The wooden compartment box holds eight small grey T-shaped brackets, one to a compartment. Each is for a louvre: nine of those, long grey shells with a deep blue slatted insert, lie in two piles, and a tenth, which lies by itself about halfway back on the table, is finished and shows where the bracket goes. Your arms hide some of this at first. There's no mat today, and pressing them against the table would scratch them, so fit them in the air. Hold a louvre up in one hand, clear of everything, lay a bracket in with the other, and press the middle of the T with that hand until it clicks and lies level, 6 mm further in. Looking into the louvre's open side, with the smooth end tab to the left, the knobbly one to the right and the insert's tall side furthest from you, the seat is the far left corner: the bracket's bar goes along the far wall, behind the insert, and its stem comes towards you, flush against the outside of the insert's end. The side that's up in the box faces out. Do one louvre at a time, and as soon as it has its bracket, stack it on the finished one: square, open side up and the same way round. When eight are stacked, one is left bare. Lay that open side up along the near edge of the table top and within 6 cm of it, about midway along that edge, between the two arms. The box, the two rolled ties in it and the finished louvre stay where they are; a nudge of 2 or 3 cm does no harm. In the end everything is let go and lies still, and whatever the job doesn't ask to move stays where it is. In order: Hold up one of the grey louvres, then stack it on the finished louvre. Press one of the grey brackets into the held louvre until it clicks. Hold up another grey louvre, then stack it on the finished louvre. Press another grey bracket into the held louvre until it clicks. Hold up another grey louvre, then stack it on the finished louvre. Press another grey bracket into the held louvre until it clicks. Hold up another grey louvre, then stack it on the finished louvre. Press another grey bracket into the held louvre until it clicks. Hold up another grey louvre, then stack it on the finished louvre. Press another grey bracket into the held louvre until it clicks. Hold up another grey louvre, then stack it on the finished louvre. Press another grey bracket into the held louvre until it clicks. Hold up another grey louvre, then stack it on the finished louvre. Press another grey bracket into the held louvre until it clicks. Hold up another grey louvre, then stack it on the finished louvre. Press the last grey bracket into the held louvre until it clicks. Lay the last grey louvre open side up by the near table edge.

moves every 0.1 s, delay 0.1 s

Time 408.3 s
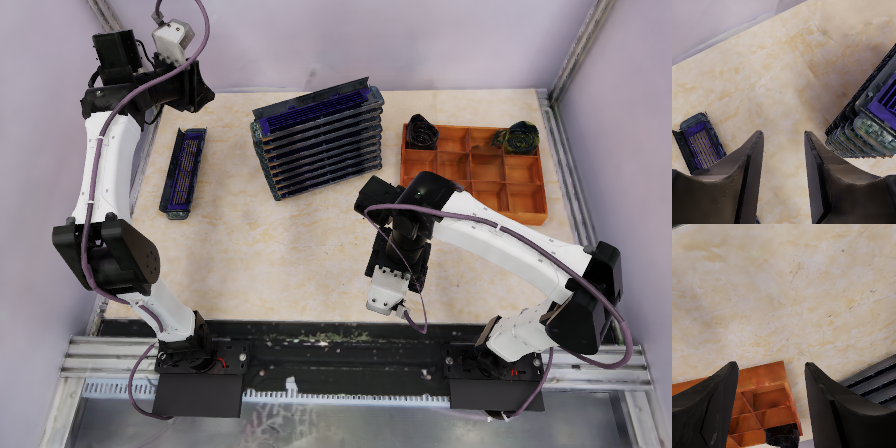C561 R518696334487599491406491532050 L423662419544547577587499451030

L467556508484488497500
L461560510483487496500
L466551510486489497500
L467550509487489497500
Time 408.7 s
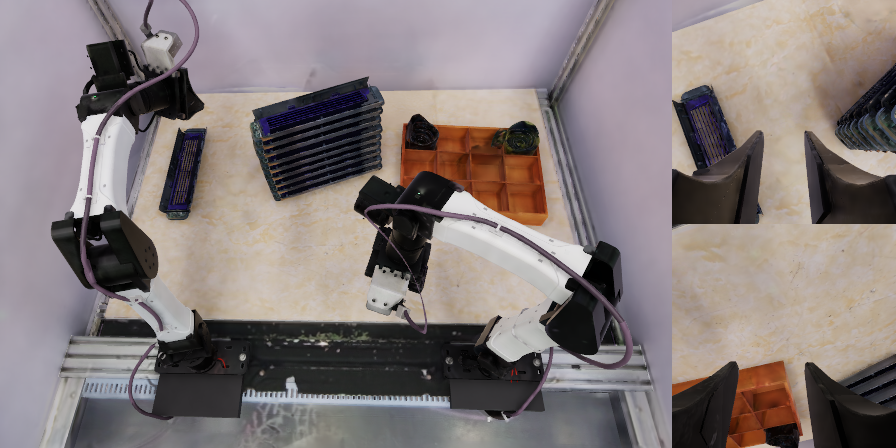C561 R518696334487599491406491532050 L414670420537552577591493460030

L468551508488490497500
L464555508488488496500
L469550508489490497500
L469553507489490496500
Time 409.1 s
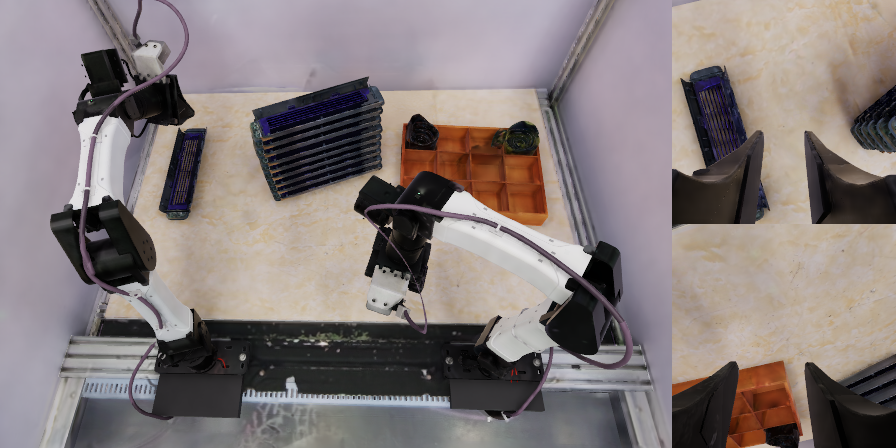C561 R518696334487599491406491532050 L405679422531556577595488471030

L470553507490491496500
L465557507490490495500
L470552505490491496500
L471553505490491496500
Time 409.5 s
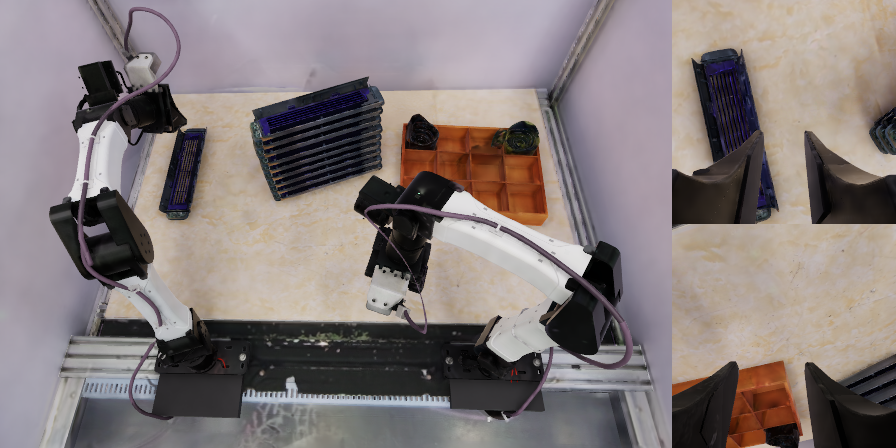C561 R518696334487599491406491532050 L398687423527558577596485477030

L472553505490491496500
L467557505490490495500
L471553503490492495500
L471556501490491495500
